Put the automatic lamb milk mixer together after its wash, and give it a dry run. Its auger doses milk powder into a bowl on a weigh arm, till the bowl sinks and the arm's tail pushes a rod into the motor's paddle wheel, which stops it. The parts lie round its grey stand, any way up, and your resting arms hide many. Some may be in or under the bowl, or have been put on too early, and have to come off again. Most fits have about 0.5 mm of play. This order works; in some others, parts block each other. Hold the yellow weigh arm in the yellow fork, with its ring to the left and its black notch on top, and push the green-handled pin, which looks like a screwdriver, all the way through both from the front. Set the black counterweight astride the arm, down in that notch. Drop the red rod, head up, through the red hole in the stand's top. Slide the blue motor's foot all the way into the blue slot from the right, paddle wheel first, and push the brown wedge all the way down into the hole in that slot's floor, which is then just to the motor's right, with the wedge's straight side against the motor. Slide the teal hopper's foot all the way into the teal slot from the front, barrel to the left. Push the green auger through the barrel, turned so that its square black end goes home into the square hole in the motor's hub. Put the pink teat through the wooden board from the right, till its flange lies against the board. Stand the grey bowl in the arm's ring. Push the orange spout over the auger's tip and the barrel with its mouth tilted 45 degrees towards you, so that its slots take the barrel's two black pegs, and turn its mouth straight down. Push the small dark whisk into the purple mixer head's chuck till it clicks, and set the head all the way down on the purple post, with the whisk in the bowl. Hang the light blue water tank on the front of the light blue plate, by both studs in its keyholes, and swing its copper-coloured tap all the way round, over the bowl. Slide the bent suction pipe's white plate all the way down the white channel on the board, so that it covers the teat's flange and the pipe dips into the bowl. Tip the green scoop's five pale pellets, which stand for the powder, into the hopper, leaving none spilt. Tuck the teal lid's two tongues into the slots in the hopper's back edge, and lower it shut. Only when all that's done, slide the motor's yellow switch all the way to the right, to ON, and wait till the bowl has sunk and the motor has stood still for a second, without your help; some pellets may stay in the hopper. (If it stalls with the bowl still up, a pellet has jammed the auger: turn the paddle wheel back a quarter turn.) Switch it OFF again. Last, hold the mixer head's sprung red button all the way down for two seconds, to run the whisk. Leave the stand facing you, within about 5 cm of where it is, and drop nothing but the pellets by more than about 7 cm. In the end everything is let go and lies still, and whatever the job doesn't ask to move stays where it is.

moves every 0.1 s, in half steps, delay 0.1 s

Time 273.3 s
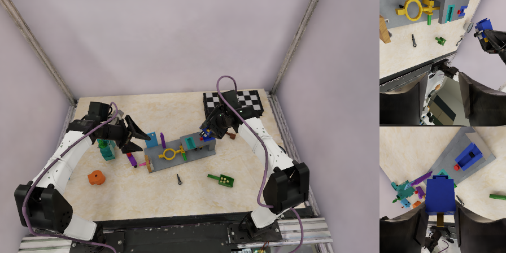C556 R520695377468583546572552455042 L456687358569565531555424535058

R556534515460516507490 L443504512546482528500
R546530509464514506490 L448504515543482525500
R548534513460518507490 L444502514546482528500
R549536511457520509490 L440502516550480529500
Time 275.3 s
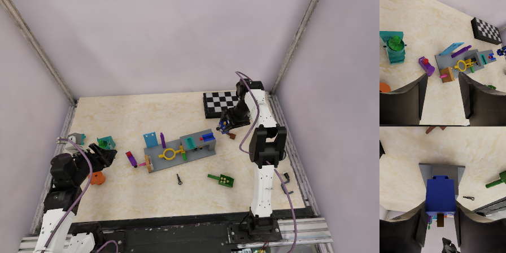C556 R539714392478598499534507406042 L422690351523531592586450496058

R465502465481502508490 L482488516514488506500
R467502464483502507490 L481488514514488504500
R468502463483500507490 L485488513512490505500
R473502464483500507490 L490484509511494503500
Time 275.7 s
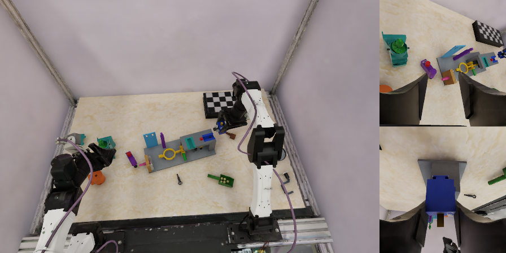C556 R536714392478597498533506406042 L420690352520529594587451497058

R479504464483500507490 L496484507509496502500
R484504465483500507490 L499492504
R484504467483500507490
R484504465483500507490 L502504499
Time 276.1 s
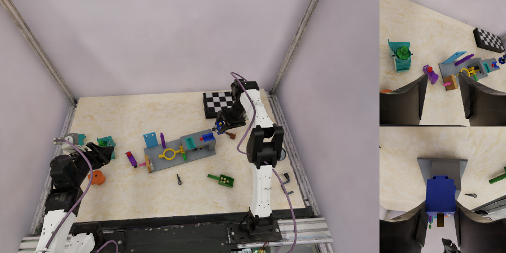C556 R535714392478597498532505406042 L418688353516525596588453498058

R484504467483500507490 L503504497
R486504467485500506490 L503504497
R490502472487500506490 L503504497
R494500481492500502490 L503504497
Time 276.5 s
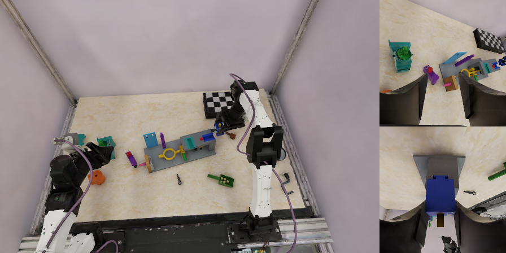C556 R533714389475597494532502405042 L418688353516524596588453498058

R498494492 L503504497
R502494499 L503504497
R502494501 L501504498
R502494501 L501504498
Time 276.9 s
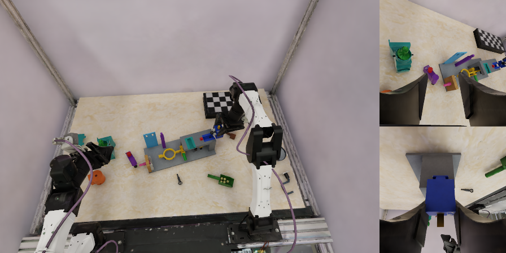C556 R533715387474596490532499405042 L418688353516525596588453498058

R502494501 L501504498
R502494501 L502504499
R502494501
R502494501
R502494501
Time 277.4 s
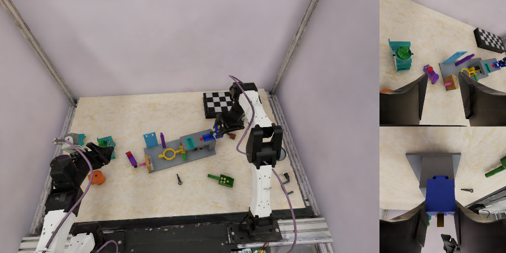C556 R533715387474596491532499405042 L418688353516525595588453498058

R502494501
R502496501
R502496501
hold
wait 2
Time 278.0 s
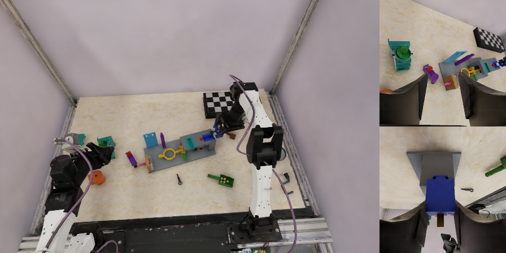C556 R533714387474596491532500405042 L419688353516525595588453498058

hold
R501504502
R501506502
R501506504
R501506504
R499506504501500498490
R500508506
R499508504
R497506505
R495506504
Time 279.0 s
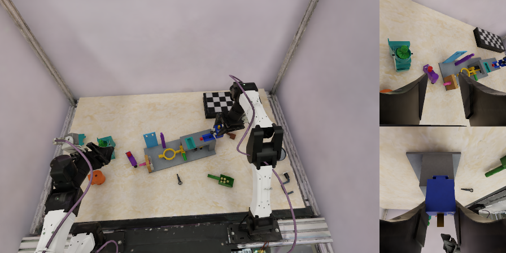C556 R533714387474596491532500405042 L419688353516525595588453498058

R495504504
R492504502
R492504502
R492504502
R493504504
R495502504
